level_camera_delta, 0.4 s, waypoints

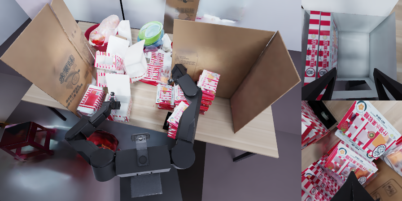R 185 1077 779, -11 99 -8, -56 0 83, 0. L -321 1200 660, 16 87 47, 99 -12 -10, 62. Camera 1390, -2 86 51, 100 2 0

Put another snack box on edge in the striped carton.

R500500500500500500501 L648472558501496460502
